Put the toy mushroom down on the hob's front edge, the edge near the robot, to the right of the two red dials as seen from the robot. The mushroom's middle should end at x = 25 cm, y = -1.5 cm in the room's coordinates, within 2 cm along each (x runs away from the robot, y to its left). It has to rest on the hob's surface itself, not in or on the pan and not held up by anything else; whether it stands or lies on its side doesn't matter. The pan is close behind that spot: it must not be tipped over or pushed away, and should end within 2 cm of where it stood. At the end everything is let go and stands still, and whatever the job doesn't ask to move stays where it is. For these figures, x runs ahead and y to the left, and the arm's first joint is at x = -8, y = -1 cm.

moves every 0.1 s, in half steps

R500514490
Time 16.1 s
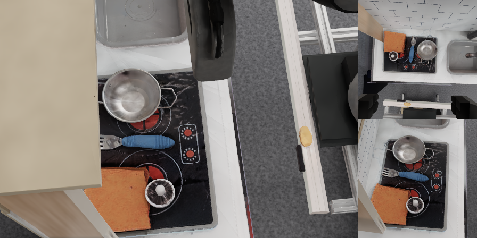C569 R504623326500600500490500600079e618537338

R500528478
R497552461
R498576445
R495590436
R493598436
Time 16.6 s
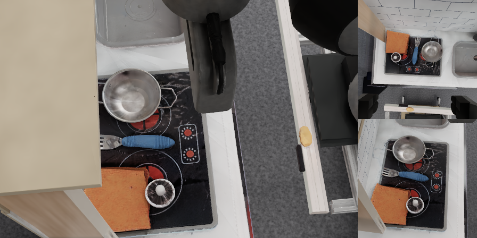C569 R503631320498600500489499599079e614536337

R489600437
R489600439499504496500
R490576454499504496500
R490578454499504496500
R488580453499504496500
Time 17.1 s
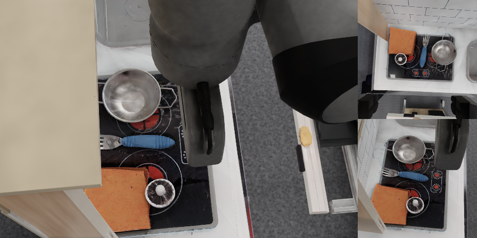C569 R501645312498600501489499599079e601532335

R487590449
R491576458497504495500
R489582457497504495500
R485586459497504495500
R480594454
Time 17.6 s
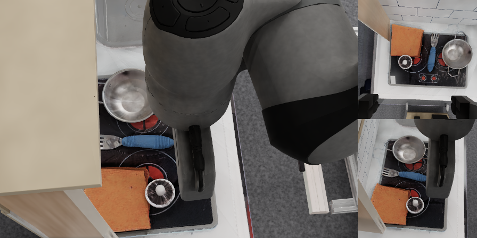C569 R500657306498600500489499599079e586531331

R483576460
R479584460
R476588463
R472596462
R479582470
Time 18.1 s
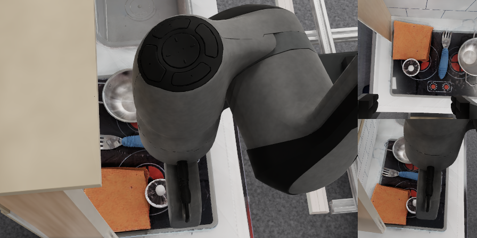C569 R497670300499600499490500600079e568532327

R478580474
R480572478
R479566482
R480560486
R484554489
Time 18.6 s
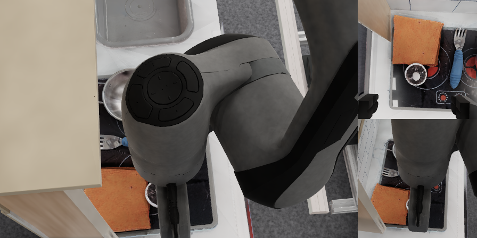C569 R494680297500600499490501600079e554537324

R485546491
R487540494
R489536496
R488536498
R488536498
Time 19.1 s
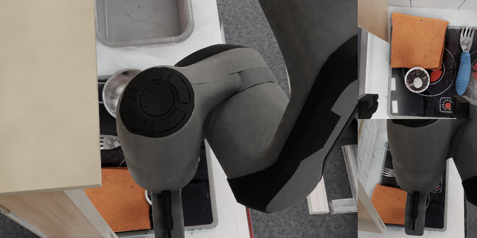C569 R493685296500600499490501600079e549540323

R490534498
R492530497
R492524497
R494520497
R494516499
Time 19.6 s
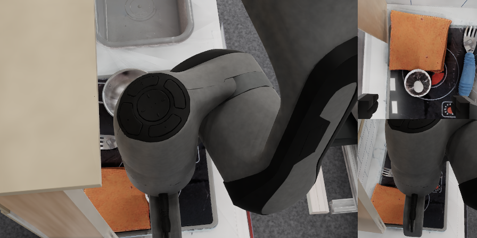C569 R492687296500600499490501600079e546541322

R496514499
R496514499
R496514499
R498512500
R498508500
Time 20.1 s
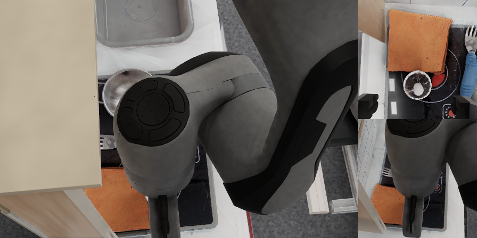C569 R492689296500600500491500600079e545542322

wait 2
R500496500
R500496500
R502496500
R502496500
R502496500
R502496500
R502496500
R502496500
R502496500
R502496500
R502496500
R502496500
R502496500
R502496500
R500508502
R499520504
R499540504
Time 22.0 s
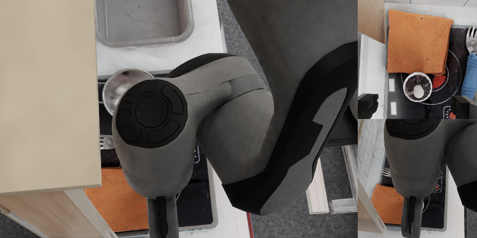C569 R491689296500600500491500600079e543543321

R499560506
R499572504
R499578504
R496566501
R492554499
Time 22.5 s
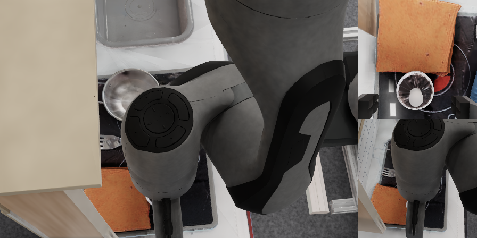C569 R493697297500600500491500600079e538547319

R488540498502500498495
R488528498502500500495
R488522498500500500493
R490520498500500500493
R492520501500500500495
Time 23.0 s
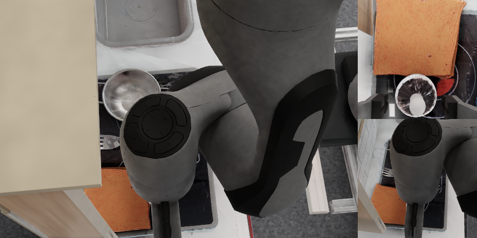C569 R492698296500600500491500600060e536549317

R492520501500500500493
R494520501500500500493
R496518499500500498493
R498512500500500498493
R498506500500500500493
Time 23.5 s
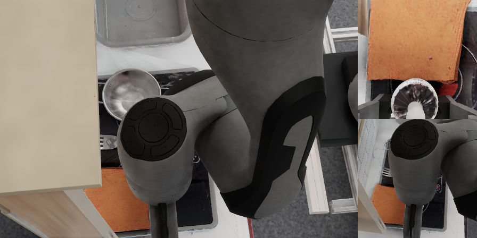C569 R491701296500600500491500600044e534551317

R500498500500500500493
R502498500500500500495
R502498500500500500495
R502486500500500500506
R502474502
R506450511
R509424520
R513420529
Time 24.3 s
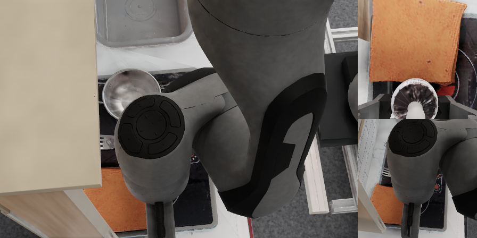C569 R490699297499600500491500600044e535550318

R520422534
R525438529
R527454521
R526466513
R523474508501496496500
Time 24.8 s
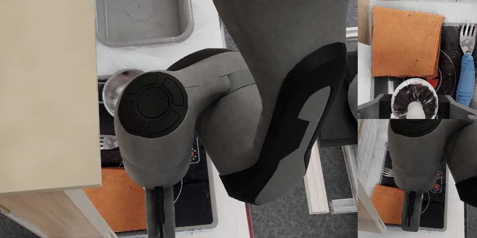C569 R491693300498600500493500600044e541545321

R521476508501496496500
R519476507
R515476509
R509478506
R503482505
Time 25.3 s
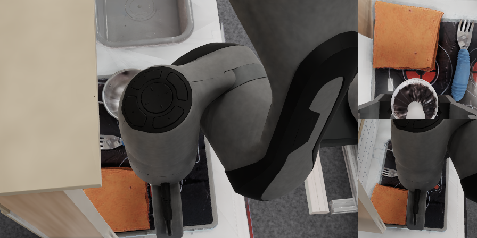C569 R493690301500600500491500600044e543543323

R500492500
hold
R498506498
R498508498
R498508498
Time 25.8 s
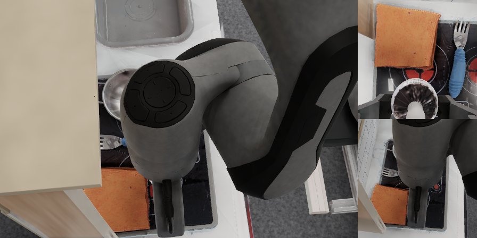C569 R493689301500600500491500600044e545542323

R498508498
R498508498
R498508498
R498506498
R496506497
R496506497
R496504497
R494502497
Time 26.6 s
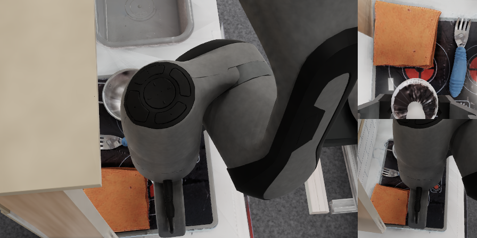C569 R494690301501600500491500600044e544542323

R492502497
R494500497
R496500497
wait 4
R505498517
R510496532
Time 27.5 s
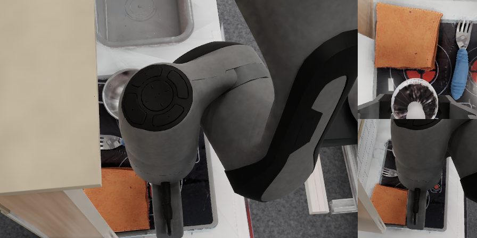C569 R493690301500600500491500600044e544542323

R522494559
R531492585
R535490588
R540488595
R544484593
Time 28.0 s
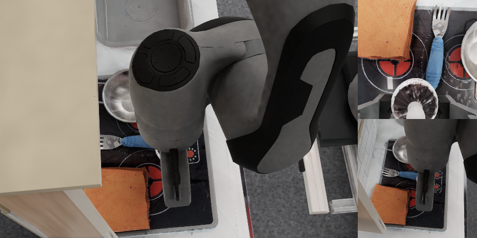C569 R496692313501600500491500600044e543542327

R538480574
R539488568
R534496561
R532498550
R525510539
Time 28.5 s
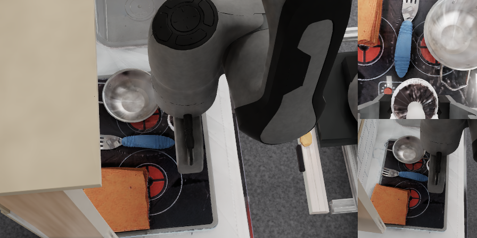C569 R501693325501600500492500600044e543542331

R521518528
R517524519
R516524513
R513524508
R509522504
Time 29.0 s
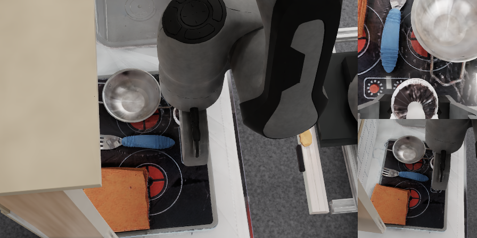C569 R503696328500600500493500600044e540544332

R506522503
R504520503
R502520502
R500518500
R500514500
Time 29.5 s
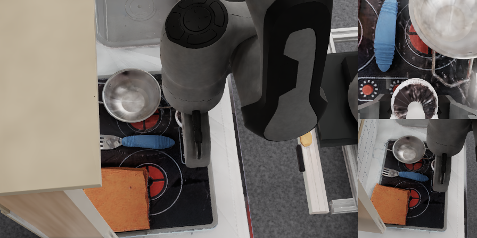C569 R503700328500600500493500600044e536547331

R500508500
R500504500
hold
hold
R500500500500496500519
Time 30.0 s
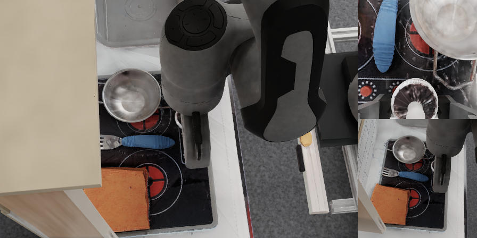C569 R503700328500600500492500600046e535547331

R500502500500496500519
R500502500500498500514
hold
hold
hold
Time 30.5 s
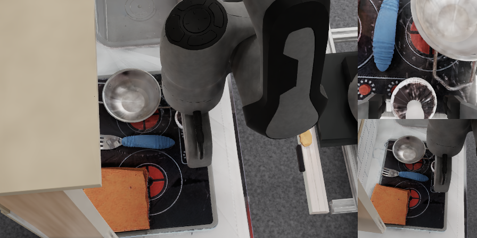C569 R503700328500600500490500599062e535547331

hold
hold
R504488499500502500516
R508476501500502500516
R512444500500500500510
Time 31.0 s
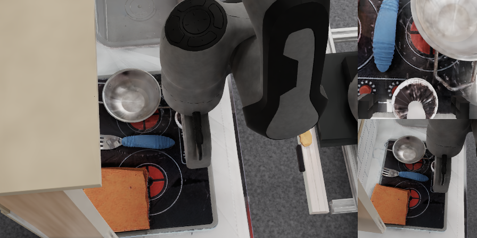C569 R503700328500600500491500600079e536547332

R518412501
R522380502
R526358505
R526370511
R527392517
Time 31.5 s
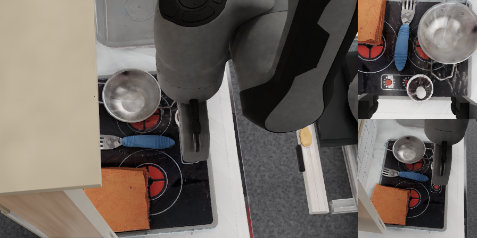C569 R502685326500600499492501600079e553537334

R531430518
R530460514
R528480511
R526488511
R523490510
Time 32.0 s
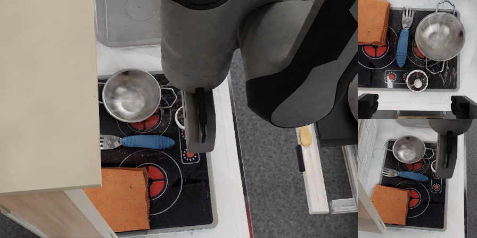C569 R503679327499600500491500600079e563533333

R521488510
R517488509
R513486506
R508488503
R504494501
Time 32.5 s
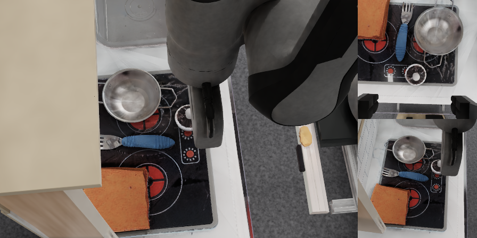C569 R506678328500600500490500600079e566533332

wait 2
R498504500
R498504500
R498504500
R498504500
R498504500
R498504500
R498504500
R498504500
R498504500
R496504499
R498504500
R498504500
R496504499
R496504499
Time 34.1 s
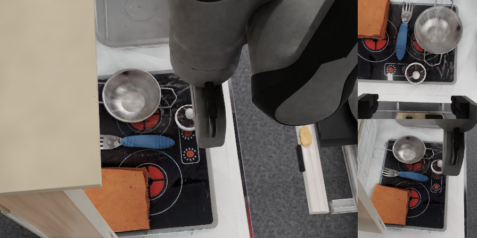C569 R506678328500600500490500600079e567532332

R496502499
R496500499
hold
hold
hold
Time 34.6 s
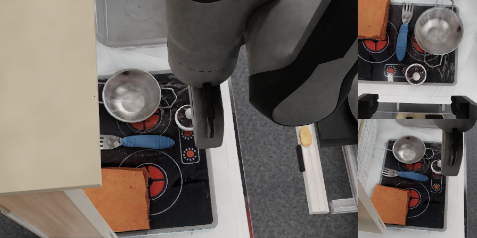C569 R506678328501600500490500600079e566532332

hold
hold
hold
hold
hold
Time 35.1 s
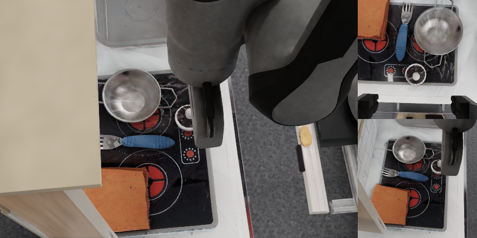C569 R506678328501600500490500600079e566532332

hold
hold
hold
hold
hold
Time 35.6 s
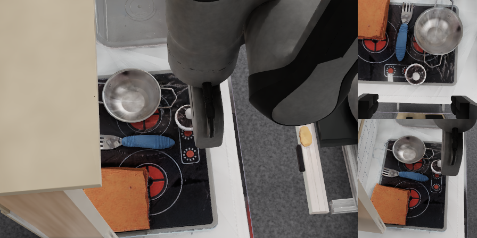C569 R506678328501600500490500600079e566532332

done
